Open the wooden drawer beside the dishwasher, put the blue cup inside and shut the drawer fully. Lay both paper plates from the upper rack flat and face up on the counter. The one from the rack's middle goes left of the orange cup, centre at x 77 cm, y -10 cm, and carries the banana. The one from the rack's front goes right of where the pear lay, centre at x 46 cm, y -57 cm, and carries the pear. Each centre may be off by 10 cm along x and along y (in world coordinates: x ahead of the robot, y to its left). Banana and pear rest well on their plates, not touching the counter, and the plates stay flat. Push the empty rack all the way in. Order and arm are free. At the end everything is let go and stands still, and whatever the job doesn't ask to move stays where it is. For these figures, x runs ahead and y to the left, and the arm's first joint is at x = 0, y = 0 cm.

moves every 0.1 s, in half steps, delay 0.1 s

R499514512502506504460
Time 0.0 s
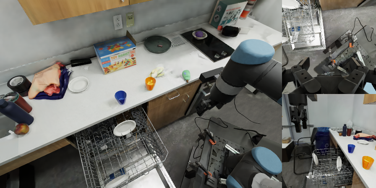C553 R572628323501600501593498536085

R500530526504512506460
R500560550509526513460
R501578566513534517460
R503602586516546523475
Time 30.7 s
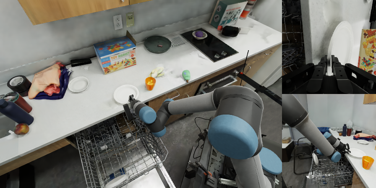C553 R484696382464562570472421555008

R500504504
R500504504
R500504504
R500504502
hold
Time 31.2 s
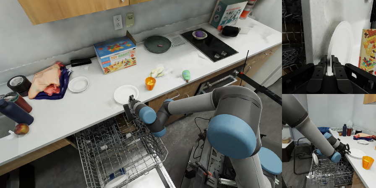C553 R484697382464562570472421555008

hold
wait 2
R500500500500500500514
R500500500500500500513
R507496485500500500513
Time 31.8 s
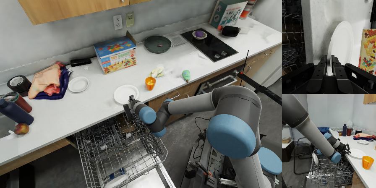C553 R484697382464562570472421555013

R516492471
R523470456
R522448454
R522432470498494496500
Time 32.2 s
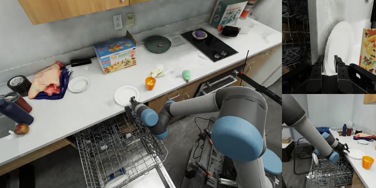C553 R487695378464562570472422555021

R523432488495486490500
R528422518490468479500
R533414535487456469500
R549406562483442459500
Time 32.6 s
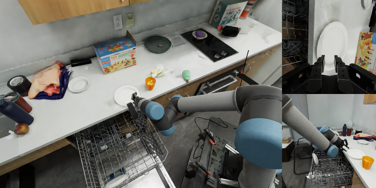C553 R491683377462568562458427554021

R560406577482436455500
R580426594481434457500
R586448597483438459500
R598478600483444461500
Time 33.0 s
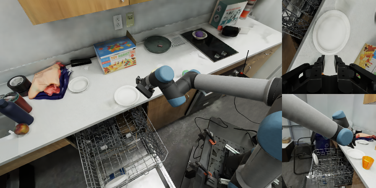C553 R502669391463585538423449538021

R598490600485446463500
R603500602485448465500
R601502602485448465500
R603504602485448465500
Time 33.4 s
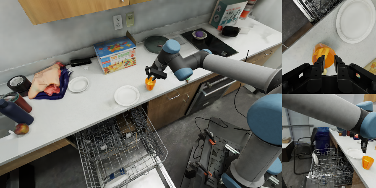C553 R520668409474595518405472512021

R603506602485448463500
R592506591487454469500
R581504582488460471500
R559502557492472481500
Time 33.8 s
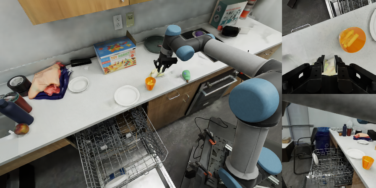C553 R538669427492600504402492483021

R543502541495480484500
R521502516497492492500
R509500507
hold
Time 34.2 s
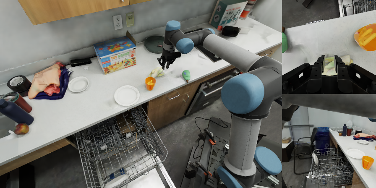C553 R544669434500600500404500473021

hold
hold
R501506510500510500537
R500510520500522500537
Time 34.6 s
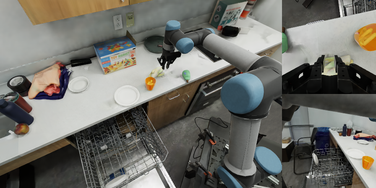C553 R544669434500600500404500473022

R497522542500544500536
R496526554500558500523
R497534566500570500511
R497536568500572500500
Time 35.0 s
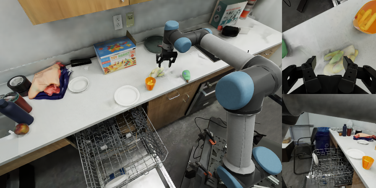C553 R544673442500600500400500500058

R498538572500576500500
R498538572500576500500
R497538566500572500500
R497538560500564500500
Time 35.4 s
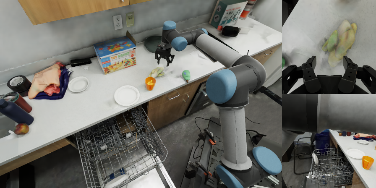C553 R543680454500600500411500545058

R497546540500542500500
R500554524500524500500
R500566506500508500500
R502570502
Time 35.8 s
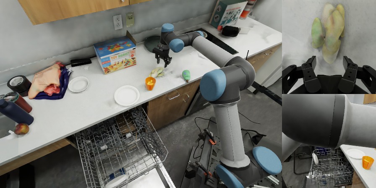C553 R543688461500600500425500566058

R502566500
R502558500
R500534500
R500518498
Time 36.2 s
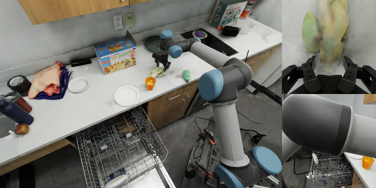C553 R543699462500600500426500567058

R500504498
R500504498
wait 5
R500480500
R500460500
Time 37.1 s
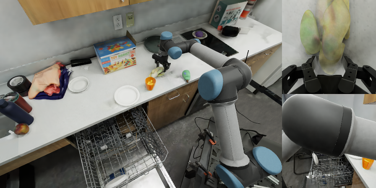C553 R543700461500600500426500567058

R500418500
R500390500
R496370496500496500500
R491372493502492500500
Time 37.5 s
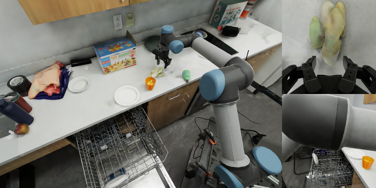C553 R543687461500600499426501567058

R489398491502492500500
R491422493502494502500
R494456496
R496472498
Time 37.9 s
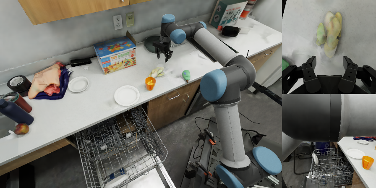C553 R542672460500600499423501564058

R498486498
R498488498
R498488498
R498492500
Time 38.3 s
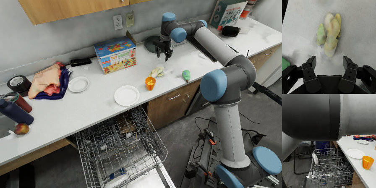C553 R542670460500600499423500564058

R500496498
hold
hold
hold
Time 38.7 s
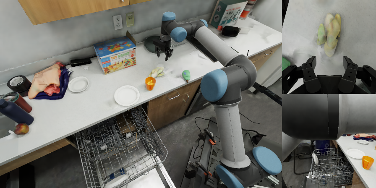C553 R542669460500600500423500563058

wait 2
R500520504
R503538508
R507574513500504500500
R511596515
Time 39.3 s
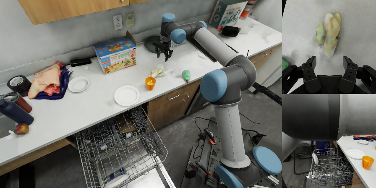C553 R542673460500600500423499563058

R511602511
R509590507
R506578504
R506576502
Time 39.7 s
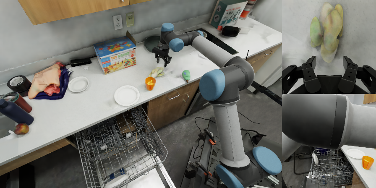C553 R542688462499600501424499564058

R504568502
R504562500
R504542502
R506524500
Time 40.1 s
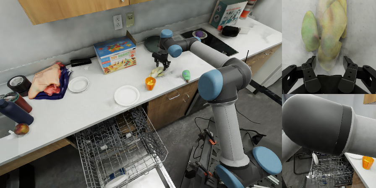C553 R542698462499600501424499564058

R506512500
R506510500
R504510502
R504508502
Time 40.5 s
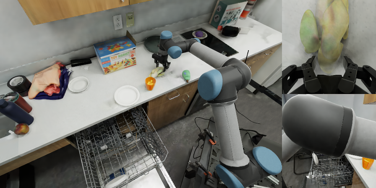C553 R543699462500600500424499564058

R504506502
R504502500
hold
hold
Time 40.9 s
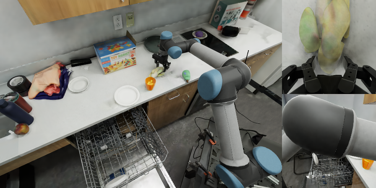C553 R543700462500600500424500565058

hold
R500500500500500500460
R500500500500500500460
R500500500500500500460
R500500500500500500460
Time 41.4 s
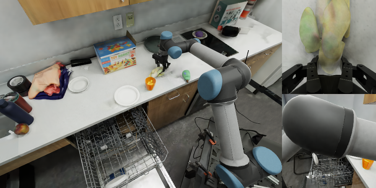C553 R543700462500600500424500565036

R500478500500500500469
R500456500500500500469
R500410500500500500469
R498380500
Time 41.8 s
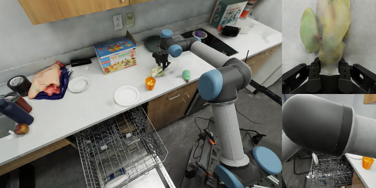C553 R543696462500600499424500565031

R487370489502502500490
R474382476502504500490
R444418446502510500490
R420446424502512500490
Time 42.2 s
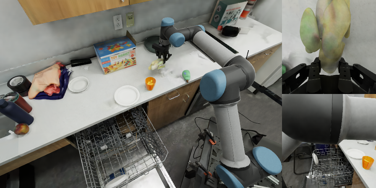C553 R541676459500600499425501566031

R398476402502514500490
R393484396500514500490
R391490392500516500490
R391492392500516500490
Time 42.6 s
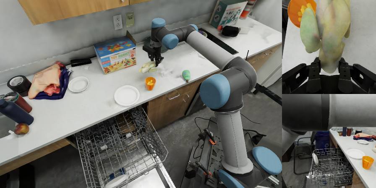C553 R524672443500600499431501573031

R391492390502516500490
R391492392502516500490
R393496392502516502490
R393502394502514502490
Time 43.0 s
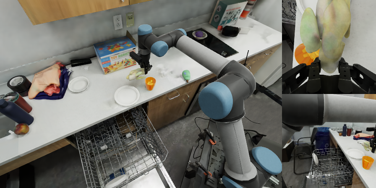C553 R505671424500600499440501580031

R408530407502512500490
R421554422500510500490
R454588454500506500490
R472604472
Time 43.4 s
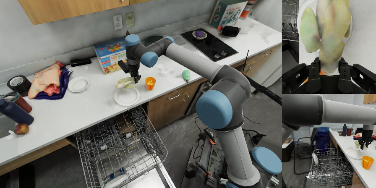C553 R490678409500600500446500584031

R489592489
R493568493
R498542496
R498538496
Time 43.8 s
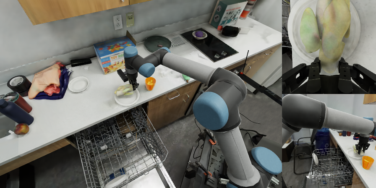C553 R488692407500600500446500584031

R496522498
R496514498
R498504496
R498504496
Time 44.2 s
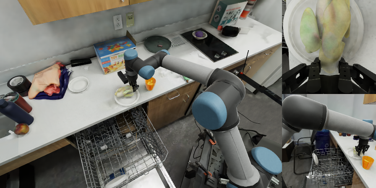C553 R488695407500600500446500584031

R498504496
R496502498
hold
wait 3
R500500500500502500522
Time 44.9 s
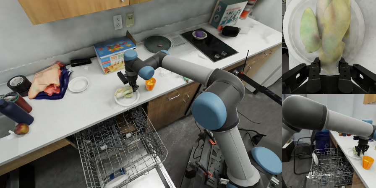C553 R487695407500600500446500584031

R500500500500502500522
R500476500500500500522
R500452500500500500516
R500418494
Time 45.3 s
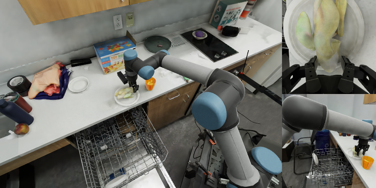C553 R487694407500600500447500584051

R499400488498500502500
R498420456494496504500
R498452430491494507500
R499492388487492509500
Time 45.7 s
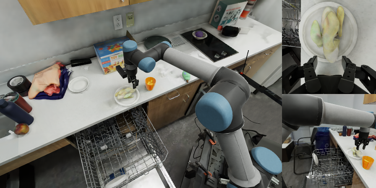C553 R487681402499600497446502584053

R497510366483490511500
R496524346481488514500
R496524346479488514500
R496524346479488514500
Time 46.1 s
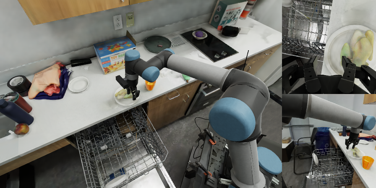C553 R487684379493599486440507580053

R496524348479488512500
R496528348481488512500
R496528346481488514500
R498542350479486514500
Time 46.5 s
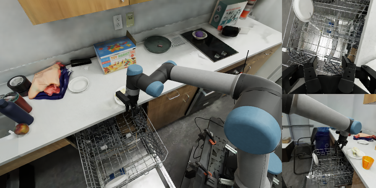C553 R486690351488595473434512574053

R496552354475486516500
R497572366473484516500
R498584374473484516500
R499602390473484516500
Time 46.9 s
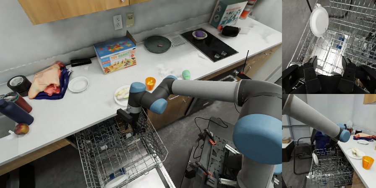C553 R485701326482589458426516565053

R500614398473484516500
R500622406471484516500
R503624407471484516500
R503618413471484516500
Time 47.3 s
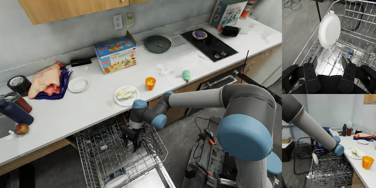C553 R485721308479578441418518554053

R503612417473486514500
R501584438481488512500
R502562454487492507500
R500528478494496504500
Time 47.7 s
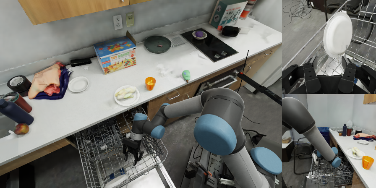C553 R485739295478567429412518544053

R501512490
hold
hold
hold
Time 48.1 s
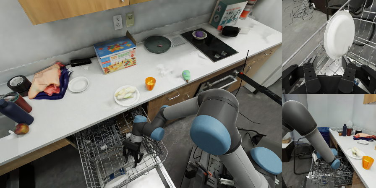C553 R485742293478565428411518543053

R493516485
R486534471
R479550458
R477554458
R477548464
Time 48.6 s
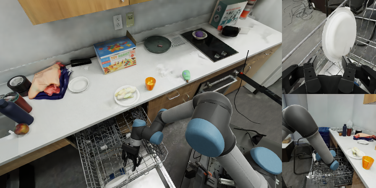C553 R483748288478565428411518543053

R479542470
R484534477
R486534479
R489516493504512500500
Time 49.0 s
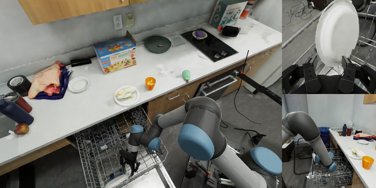C553 R480756282478565428411518543053

R490498503508524501500
R487476515514544503500
R483466517518552505500
R473454516524560496500
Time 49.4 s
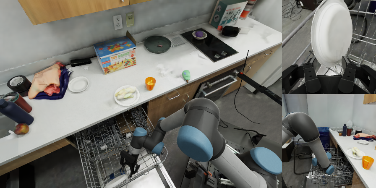C553 R478756283466569436420514558053

R465448513527560488500
R456446508539556481500
R458448505547548480500
R458452499559538483500
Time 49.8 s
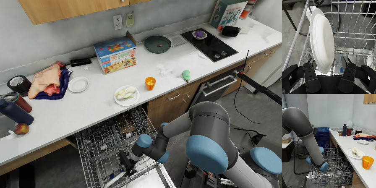C553 R472748285454582466447505585053

R460452499563532487500
R459458493567522487500
R459462493565518485500
R465472493553512488500
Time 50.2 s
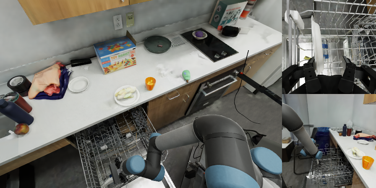C553 R465741285460591509462475589053

R475480494539510491500
R488492499520504496500
R494496498508502497500
hold
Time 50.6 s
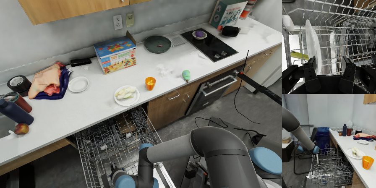C553 R461738284466589531465457583053

hold
hold
hold
R500498496502500502460
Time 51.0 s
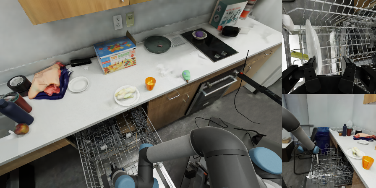C553 R461738284466589531465457583053

R501500492504502504460
R503502488506502504460
R505504488506502504463
R507506487506500504478
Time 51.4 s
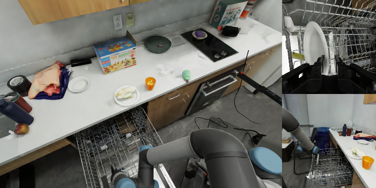C553 R461738282465587534466454582017

R507506489506502504488
R505482494506502502492
R504460498502502500492
R502426500500500500492
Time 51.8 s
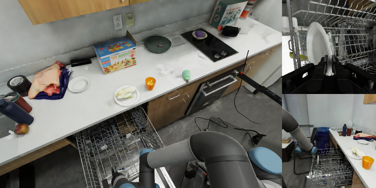C553 R462736280464585537468451581008

R502408502
R502394504
R503392508
R503392538506502504493
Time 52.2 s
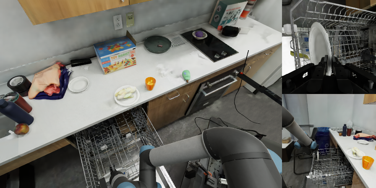C553 R462721280464585537468451581007

R503392568513502507493
R504400598519504509493
R507408608519504509493
R505432590515504507493
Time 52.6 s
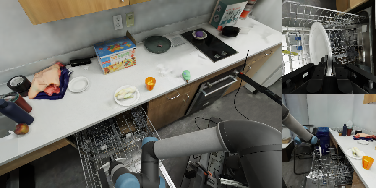C553 R463703292461581544471444577007

R505450566511502507493
R503476532506502504493
R503486518
R502496506
